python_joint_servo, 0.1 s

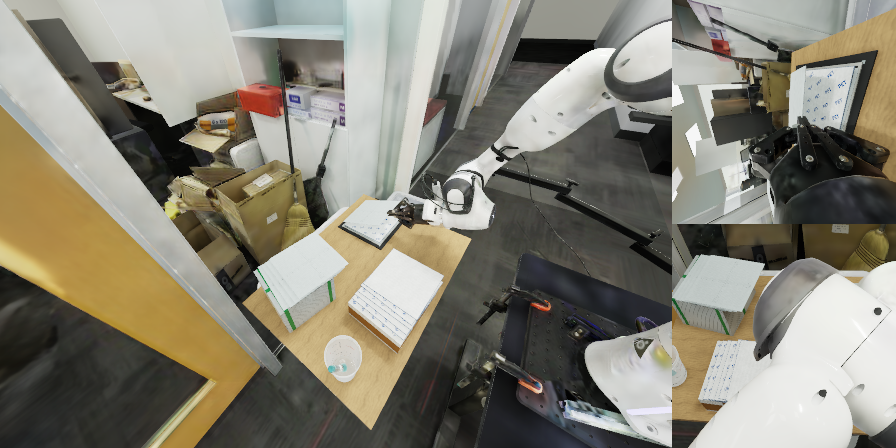R joints -52 54 22 -110 145 140 85, 632 -259 130, 90 -4 -42, -42 3 -91, 4. Camera 389 406 753, 44 -56 -70, -81 -58 -5
arm.servo_j([-0.908, 0.947, 0.385, -1.926, 2.523, 2.447, 1.476])
arm.gripper.move(0.004)

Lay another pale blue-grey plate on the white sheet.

arm.servo_j([-0.910, 0.947, 0.385, -1.930, 2.534, 2.440, 1.466])
arm.gripper.move(0.000)
